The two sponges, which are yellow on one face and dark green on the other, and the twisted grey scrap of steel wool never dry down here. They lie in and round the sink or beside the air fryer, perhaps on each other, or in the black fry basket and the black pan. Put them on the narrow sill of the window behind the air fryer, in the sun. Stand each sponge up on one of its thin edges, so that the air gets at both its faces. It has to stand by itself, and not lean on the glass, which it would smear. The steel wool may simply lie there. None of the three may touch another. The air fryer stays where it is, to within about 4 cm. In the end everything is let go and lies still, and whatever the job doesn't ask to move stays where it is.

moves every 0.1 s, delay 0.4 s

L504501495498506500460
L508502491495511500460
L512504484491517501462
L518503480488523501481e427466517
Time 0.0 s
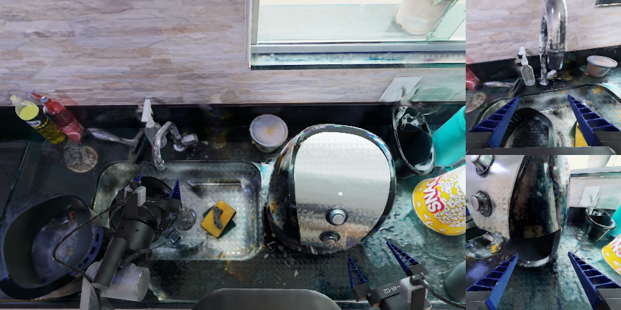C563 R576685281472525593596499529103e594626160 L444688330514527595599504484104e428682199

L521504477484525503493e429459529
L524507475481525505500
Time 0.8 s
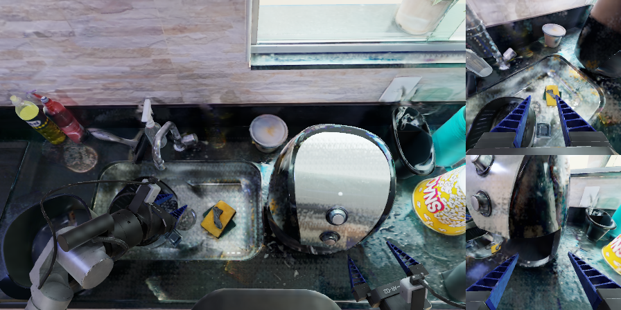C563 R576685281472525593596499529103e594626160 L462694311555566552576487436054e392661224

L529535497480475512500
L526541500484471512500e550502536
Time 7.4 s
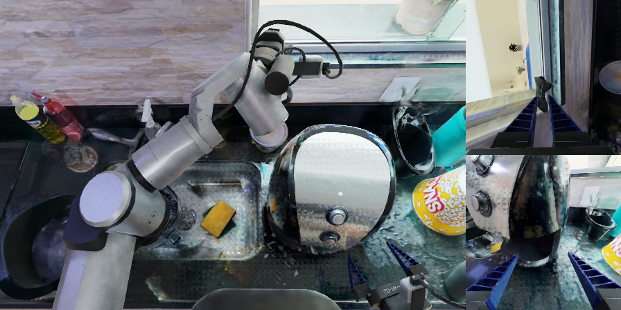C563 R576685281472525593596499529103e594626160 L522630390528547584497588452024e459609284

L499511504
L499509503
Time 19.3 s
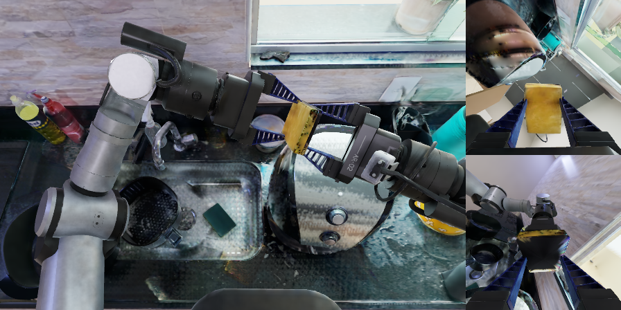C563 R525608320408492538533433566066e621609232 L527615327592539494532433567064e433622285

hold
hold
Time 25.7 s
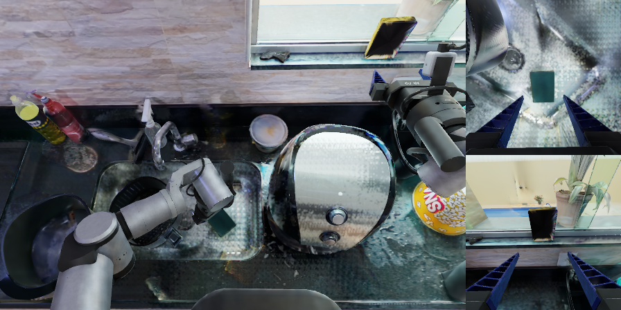C563 R592631372500526597600500499102e617608243 L479743319495600508578499563085e434651276

L499512501
L500506501500499500460
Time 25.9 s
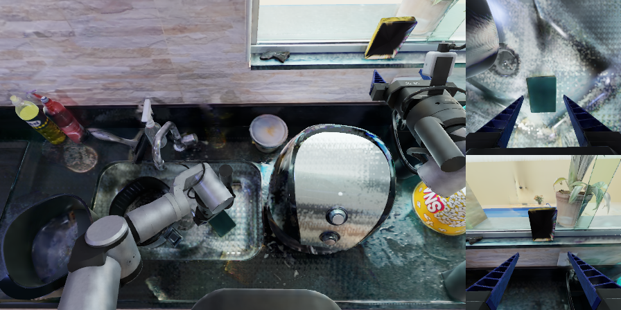C563 R592631372501526597600500499102e617608243 L478751320495600507578499563085e437654275

L500502500500499500460
L500501500500500500460
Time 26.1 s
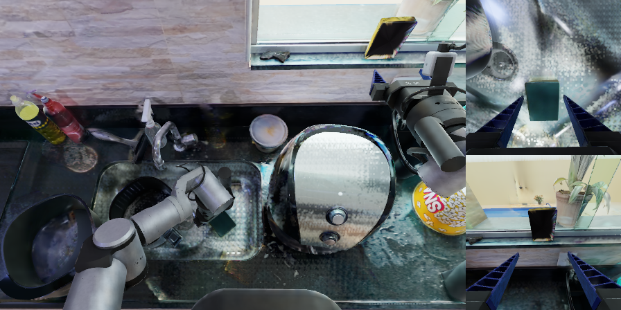C563 R592631372501526597600500499102e617608243 L478754320495600507577500563085e440655274

L500501500500500500460
L501489499500500500460
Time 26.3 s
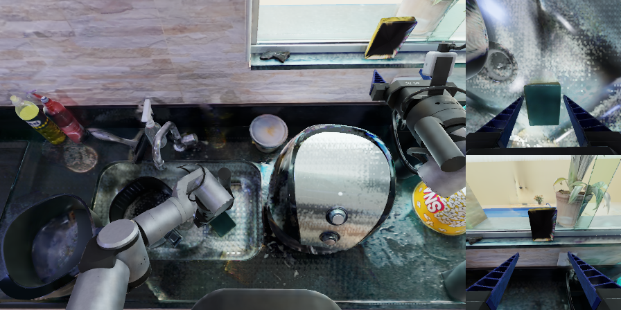C563 R592631372501526597600500499102e617608243 L478756320495600507577500564071e441656274

L502476498500500500460
L504459499
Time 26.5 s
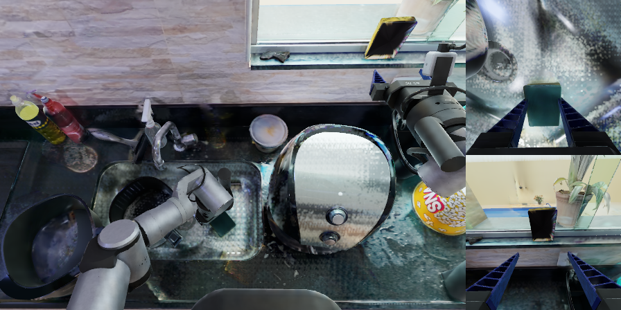C563 R592631372501526597600500499102e617608243 L478756320495600507577500564060e441656274

L506449499
L506457500
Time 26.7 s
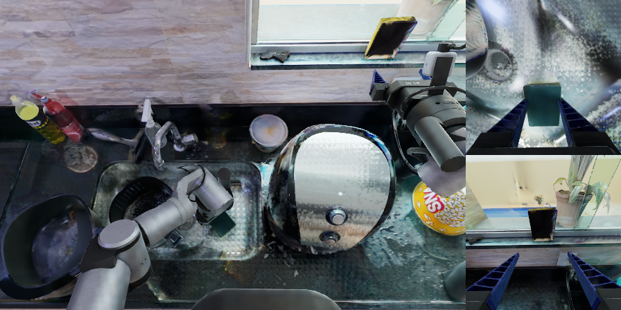C563 R592631372501526597600500499102e617608243 L478755320494600507577500564060e439655274

L505468500e493493502
L502484499e498499500
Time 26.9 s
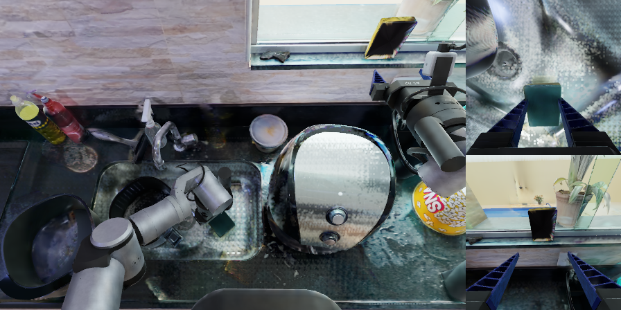C563 R592631372501526597600500499102e617608243 L477747319494600506576501564060e436653275

L502495500
hold
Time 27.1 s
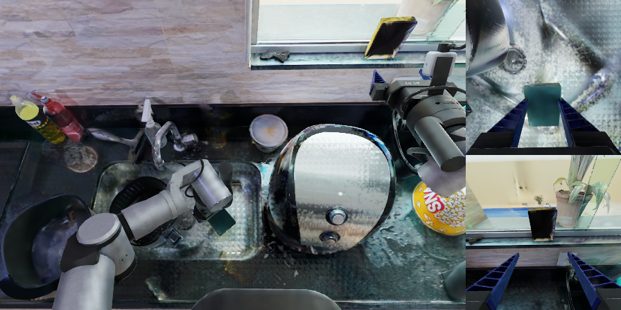C563 R592631372501526597600500499102e617608243 L479738319494600507577500564060e432650276

hold
hold
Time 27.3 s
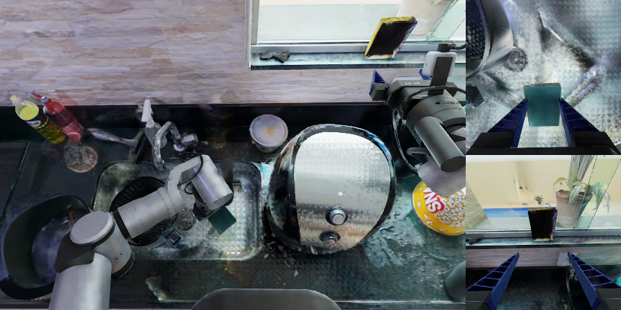C563 R592631372501526597600500499102e617608243 L479733319495600507577499564060e431649277

L500488499502501501490
L501477499505503501490
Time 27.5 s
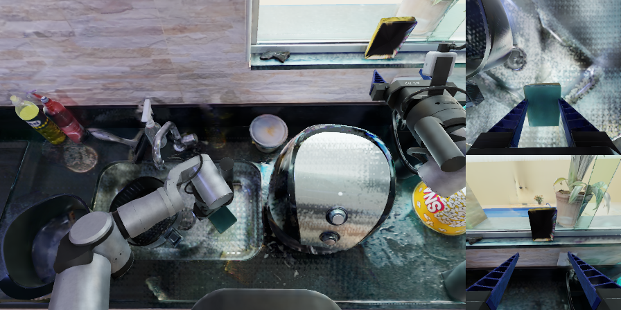C563 R592631372501526597600500499102e617608243 L479734319495600507577500564060e431649277

L506459501509505500490
L509446500511506499490
L515437502510506496490
L517434502508505495490
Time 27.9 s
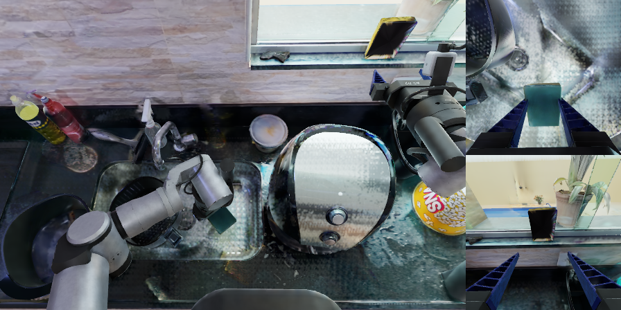C563 R592631372501526597600500499102e617608243 L479729318494599510578499563060e429647277

R493497496502496502500 L519433504504503491490
R485493493504492504500 L520434505500501487490
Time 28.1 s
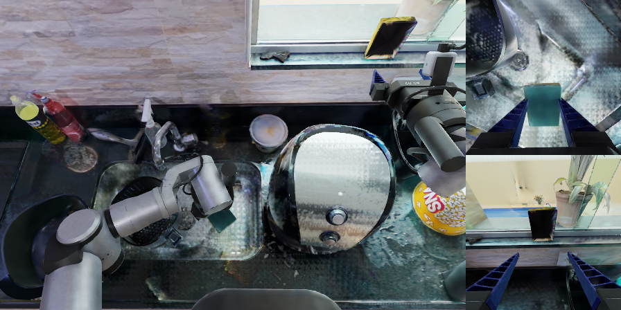C563 R592631372501526597600500499102e617608243 L480719318494598518580494560060e426644278

R474489486506486504500 L517435509496497484490
R468486480508481503500 L517437510492496481490
